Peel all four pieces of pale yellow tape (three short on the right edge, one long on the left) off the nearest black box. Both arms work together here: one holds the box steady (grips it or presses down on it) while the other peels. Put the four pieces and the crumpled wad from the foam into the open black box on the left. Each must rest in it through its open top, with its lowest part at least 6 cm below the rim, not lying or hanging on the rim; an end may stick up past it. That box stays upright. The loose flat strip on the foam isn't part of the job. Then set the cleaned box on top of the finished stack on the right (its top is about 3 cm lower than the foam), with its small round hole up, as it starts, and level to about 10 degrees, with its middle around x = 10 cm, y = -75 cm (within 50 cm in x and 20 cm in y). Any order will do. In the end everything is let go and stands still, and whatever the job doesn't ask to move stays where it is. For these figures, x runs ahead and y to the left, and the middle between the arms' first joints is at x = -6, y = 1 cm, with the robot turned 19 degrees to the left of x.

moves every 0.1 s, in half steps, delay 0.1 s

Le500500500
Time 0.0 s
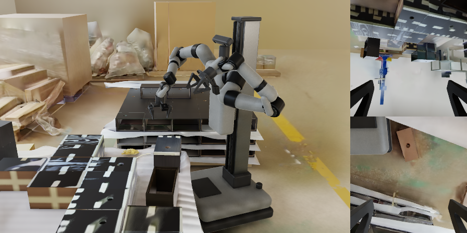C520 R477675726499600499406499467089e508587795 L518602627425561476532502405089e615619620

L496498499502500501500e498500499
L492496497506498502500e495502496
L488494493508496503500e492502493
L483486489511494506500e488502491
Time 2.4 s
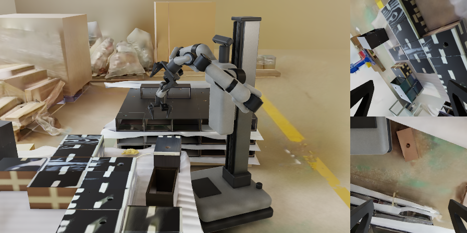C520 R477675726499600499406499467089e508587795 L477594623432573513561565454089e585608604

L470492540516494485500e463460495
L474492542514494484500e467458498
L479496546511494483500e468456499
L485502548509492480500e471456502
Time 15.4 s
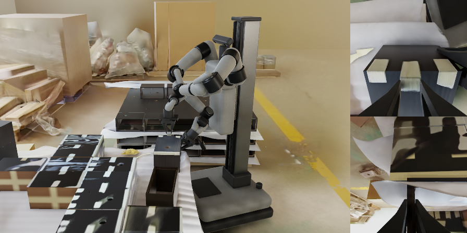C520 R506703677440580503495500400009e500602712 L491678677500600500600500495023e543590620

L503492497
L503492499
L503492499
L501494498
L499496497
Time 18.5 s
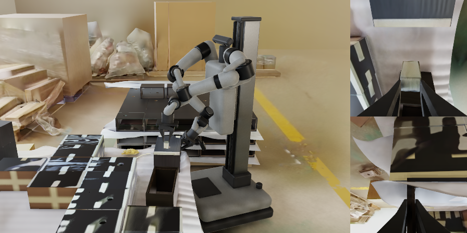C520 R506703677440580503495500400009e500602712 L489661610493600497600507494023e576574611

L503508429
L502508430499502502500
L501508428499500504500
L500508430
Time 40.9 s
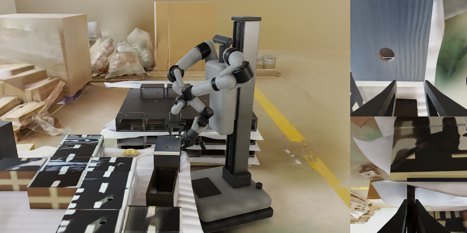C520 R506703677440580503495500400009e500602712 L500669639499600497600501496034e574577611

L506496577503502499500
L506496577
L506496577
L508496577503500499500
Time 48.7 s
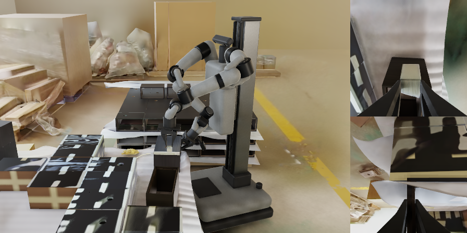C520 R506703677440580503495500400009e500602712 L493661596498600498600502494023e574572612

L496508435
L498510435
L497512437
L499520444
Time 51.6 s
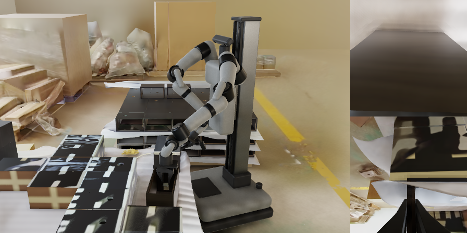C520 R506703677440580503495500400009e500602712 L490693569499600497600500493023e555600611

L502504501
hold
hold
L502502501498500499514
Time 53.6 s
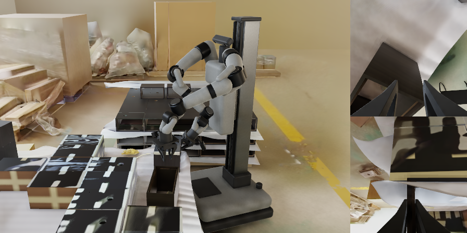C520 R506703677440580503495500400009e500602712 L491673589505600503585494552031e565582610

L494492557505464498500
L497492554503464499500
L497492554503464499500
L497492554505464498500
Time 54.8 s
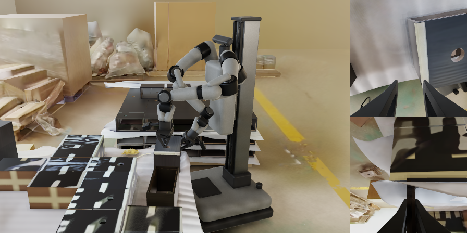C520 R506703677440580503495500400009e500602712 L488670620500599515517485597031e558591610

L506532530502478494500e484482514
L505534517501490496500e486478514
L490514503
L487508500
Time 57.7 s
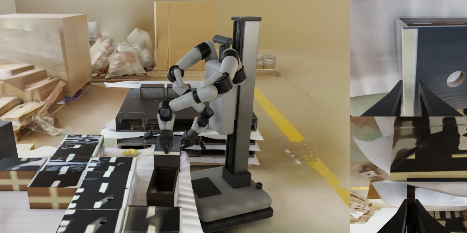C520 R506703677440580503495500400009e500602712 L490683626501598518504482598019e553589614

L499500496498500499492
L499502497500498500493
L500502500500500500495
L500500500500500500495
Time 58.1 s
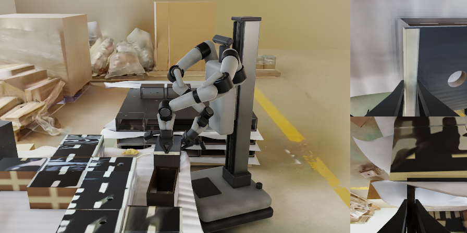C520 R506703677440580503495500400009e500602712 L490683626501599517504483598015e553589614

L500500500500500500506
hold
L500498500
L500494500
L498490499
L497488497e497478508
L499484496e497472509
L499480497
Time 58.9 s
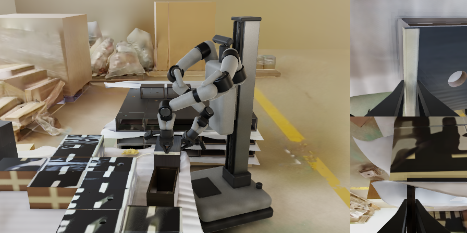C520 R506703677440580503495500400009e500602712 L490682626501599516505484599015e553588614

L496472501
L496464501
L496472499
L496484499
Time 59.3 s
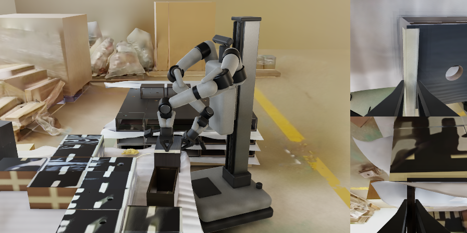C520 R506703677440580503496500400009e500602712 L490679624502599516504484599015e553585615

L497490503
L499492504
L499492504
L499492504
L497494503
L497494501
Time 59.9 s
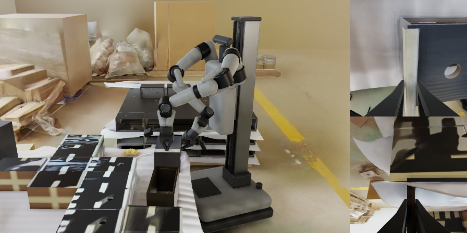C520 R506703677440580503496500400009e500602712 L490678624501599516504484599015e553584615

hold
L498464493499510502500
L500432483497522503500
L492444457491530507500
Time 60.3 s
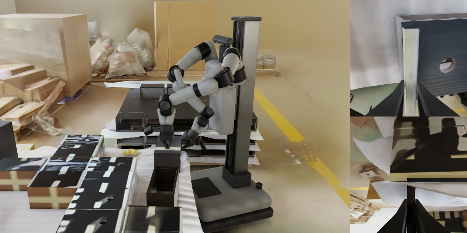C520 R506703677440580503496500400009e500602712 L490674625503598517509483598015e554583615

L493476442491534507500
L506504443493536502500
L505506444493536502500
L497496444492536505500
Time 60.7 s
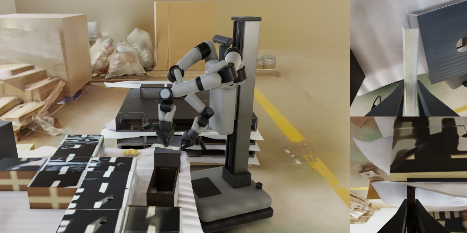C520 R506703677440580503496500400009e500602712 L490669614503599512534488593015e558578615

L493492442491536507500
L498496440492536505500
L500498436492534504500
L500498434490534503500
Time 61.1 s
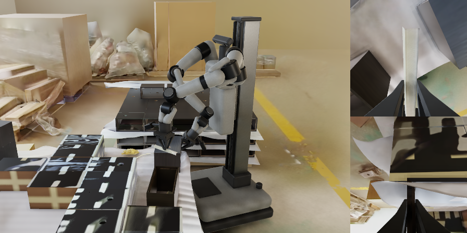C520 R506703677440580503496500400009e500602712 L489668604501600507559494580015e561574615

L499498438490536505500
L503500439492536504500
L504500437492534504500
L504500436492534504500
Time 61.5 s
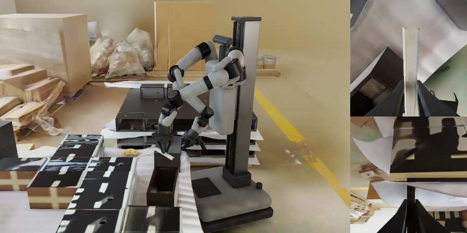C520 R506703677440580503496500400009e500602712 L488667593498600501579501562015e563574615

L505504440493536502500
L509508440493534502500
L507508441493534502500
L507506441493534502500
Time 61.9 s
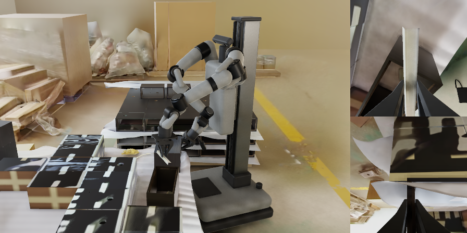C520 R506703677440580503496500400009e500602712 L487666581495600497592506539015e564575614

L506506443493536502500
L503508444493536502500
L503510444492534504500
L498516452494534504500
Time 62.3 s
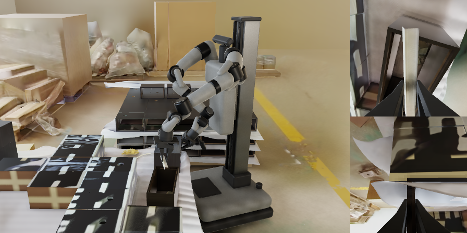C520 R506703677440580503496500400009e500602712 L488665568491599493599510514015e562578613

L499520457495534502500
L500538470497524501500
L498556487500516500500e472548496
L497574501501510498500e476550496
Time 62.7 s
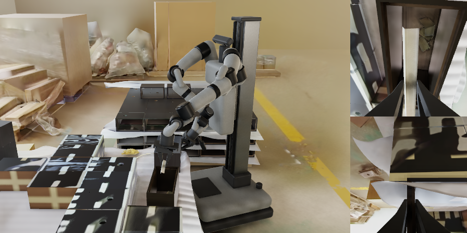C520 R506703677440580503496500400009e500602712 L488667559487599491599513494015e557584613

L502584507
L505580508
L502566507
L498552506
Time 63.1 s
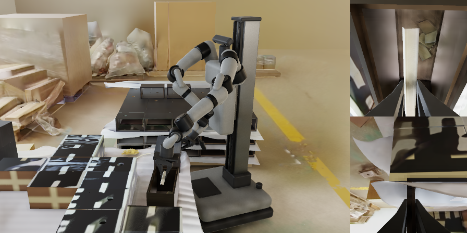C520 R506703677440580503496500400009e500602712 L488680559487599491599512491015e553592612

L500534506
L501530509
L498528506
L501530504
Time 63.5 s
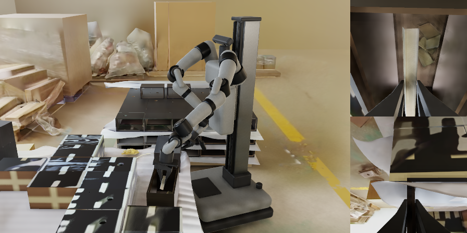C520 R506703677440580503496500400009e500602712 L487685559487599491599512491015e550596613

L504532508
L504528508
L502526507
L500526506
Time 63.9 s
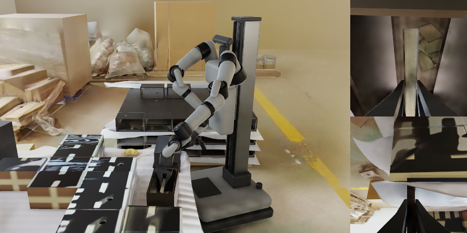C520 R506703677440580503496500400009e500602712 L487689558487599491599512491015e549599613

L502524507
L504520508
L504514508
L502510505
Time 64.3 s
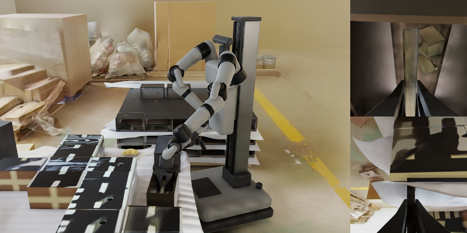C520 R506703677440580503496500400009e500602712 L487691559487599491599512491015e548600614

L502508505
L501506504
L501508504
L499506502
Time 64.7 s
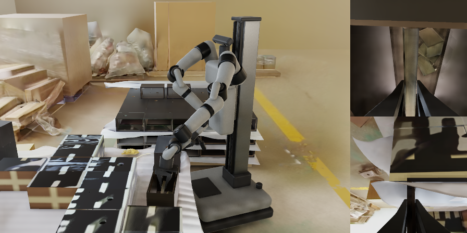C520 R506703677440580503496500400009e500602712 L487692559487599491599512491015e548601614

L501506503
L503504503
hold
hold
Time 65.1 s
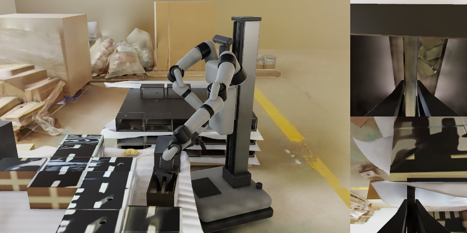C520 R506703677440580503496500400009e500602712 L488693560488599492599511491015e548601614

L496496499
hold
hold
hold
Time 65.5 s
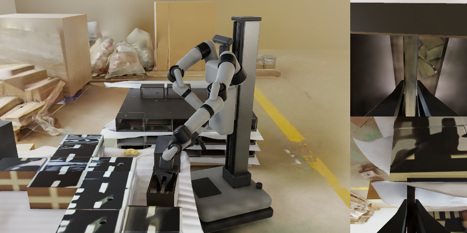C520 R506703677440580503496500400009e500601712 L487693559487599492599512491015e548601614

hold
R500470500 L501500498500500500514
R499440502 L501500498500500500513
R496432494 L502502501500500500508
R478442507 L504482501
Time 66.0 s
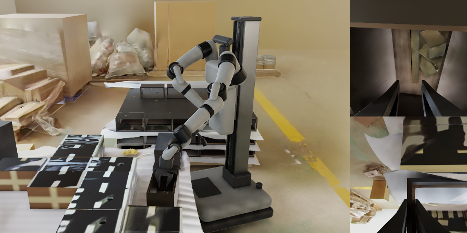C520 R507697679441581505495502400009e499596714 L487692559487599492599512491027e548600614

R474452535497502501491 L500458500
R465470555499504502491 L495424490
R463484548495504502491 L491410488
R468492548495502502491 L498412489
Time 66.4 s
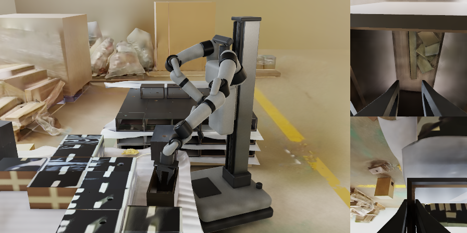C520 R503690688442581507492502400009e496588721 L488685561487599493599512491027e550595613

R480494533 L501444492
R474494535497502503491 L498452499498500499500
R470492540495502502491 L498450512498504499500
R466492552 L495442515497506501500
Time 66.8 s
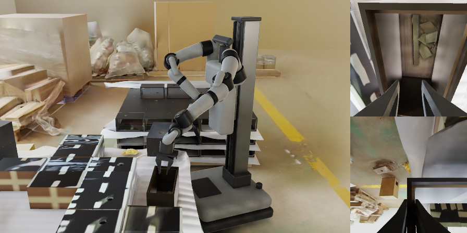C520 R499690697442581508489502401009e494586729 L487674561487599493599512490027e554588613

R464496564499504504491 L489450519495506502500
R470496559497504503491 L487474529493508502500
R473494552 L486490539495512502500
R474494554497502501491 L484494543497512503500
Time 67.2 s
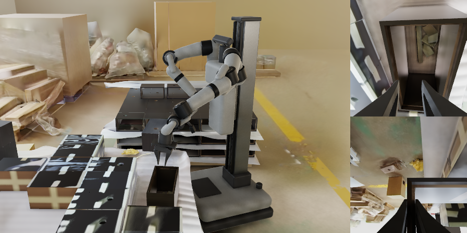C520 R493690711442581510485502401009e493585742 L485668567486599490598512483027e559582613

R477498570499508504491 L484490539494512504500
R486506580500512500492e522516621 L481486536494512504500
R487502570500512500491 L481490540494512504500
R484494556497508501491 L482494543494512504500e516492497
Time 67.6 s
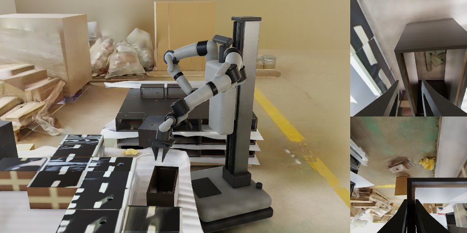C520 R489690726442580515479502402009e495588768 L482668576484598489596513474027e561579613

R492496550496504501491 L484496543494514504500
R492498557497508501491e541494574 L484496539494512504500
R495498562497510501491 L488502540493512502500
R495498556495510502491 L483496541495512502500
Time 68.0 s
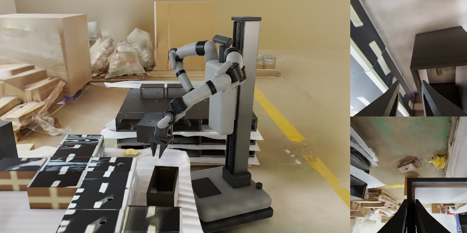C520 R488691739444581519472503404009e502586782 L479668585481597488593514465027e563578613

R497496554495510502491 L478490543494514504500
R506500560497510501491e549492554 L479494546494514504500
R506500560497510501491e551492553 L479500552494514504500
R505500557497512501491 L478498549494514504500
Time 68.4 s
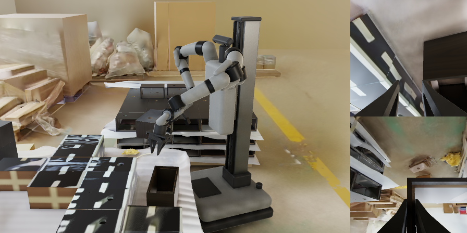C520 R489692754446581524463502407009e510584792 L477668593478597486589514457027e563576613

R502496554497512503491 L478496549494516504500
R505498555497512503491 L477494547494516504500
R508502565499512504491e551490536 L478496549494514504500
R510504567499514502491e553490534 L478498549494514504500
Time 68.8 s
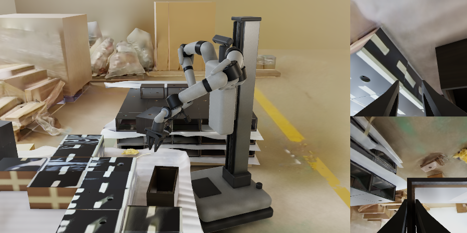C520 R491692766448581528454501411009e519582798 L473668603475596485584513447027e562576614

R511504570499514502491 L479498552495514502500
R511502564497514501491 L480500550495514502500
R503500563497512503491 L480500550494516504500
R499498568499512504491 L480502548494514504500
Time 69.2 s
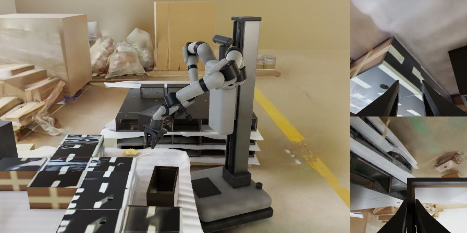C520 R495694780452581533444502417009e527579803 L470669612472595484578513439027e559576615

R501500568501512504491 L480504548497514503500
R501502566501514504491 L480504550495514502500
R502502565499514504491 L480506550494514504500
R501500566499512504491 L482508551495516502500
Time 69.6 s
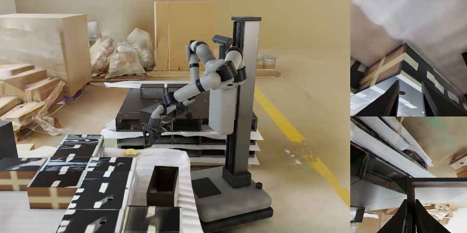C520 R498695795456581539436502424009e532577805 L466671621469594484572512432027e556577616

R503500569499512504491 L482508549495514502500
R503500569501514503491 L482510549495514502500
R503500569501514503491 L485514552495514502500
R501502566499512504491 L484514550495514502500
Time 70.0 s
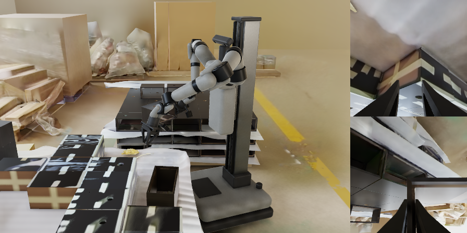C520 R501696809461581544428502431009e534575805 L463672630466592483565511425027e552578618

R503502567499512504491 L486518550497514503500
R504502570501514503491 L486522550497514501500
R504502572501514503491 L486524550496514501500
R501500568499512504491 L486522550495514502500
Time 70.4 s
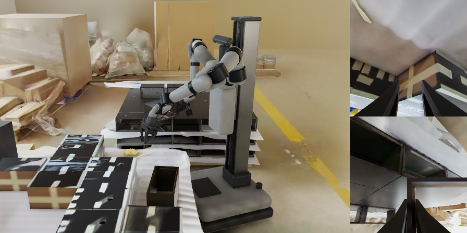C520 R504697823466581548421502439009e535574805 L459675639462591484557510419027e548580620

R502500571501512504491 L487522546495512502500e478524507
R503500573501514503491 L488522545496512501500
R504502572499514502491 L485522546496512501500
R501502566499512504491 L482518549495512502500
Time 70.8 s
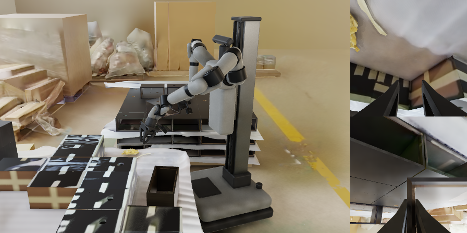C520 R507698838471581551414502448009e534575805 L457679649460590485549508413027e543584622

R502502571501512504491 L484520543495512502500
R504504570501514503491 L487522542495512502500
R503506567499514502491 L488526545496512501500
R501506568499512504491 L485524546495512502500
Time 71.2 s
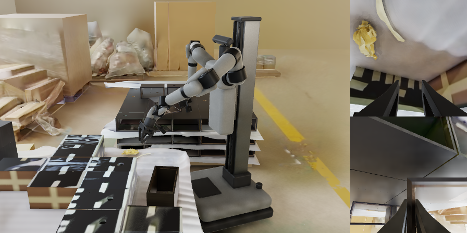C520 R511699852477581554409502458009e531578806 L453683658457589487541506409027e538588625

R501504566501512504491 L486522544495512502500
R501528545501508503491 L486522544496512501500
R496546522 L485522541494510500500
R492554504497500501491 L490520539496510501500
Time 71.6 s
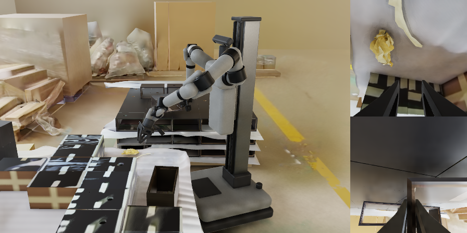C520 R513702865481579558406502465009e527584806 L450686666454588488533504406027e533591629

R490540498 L495514530497508501500
R491516507 L496514522496508501500
R493504508 L493514519496506501500
R493506502 L494512523498506499500
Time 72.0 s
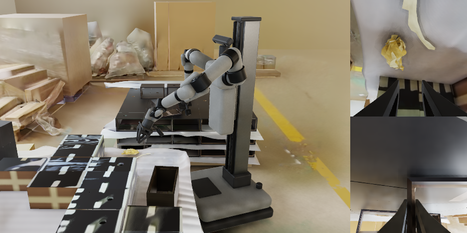C520 R513709864481580556406502465009e523591805 L448689672452587488528502404027e530594632

R494506500e504504508 L497510520498506499500
R492506499e504502508 L497508514
R508502503 L498508512497504501500
R507502505 L498508512
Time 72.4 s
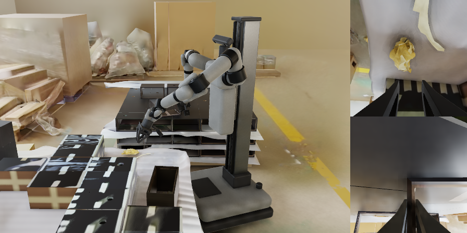C520 R510710864479580556406500465009e524592806 L447690675452587489524501403027e528595634

R503502503 L497508509
R500504500 L497506509498504499500
R500504500 L497504508
R500504500 L498502506
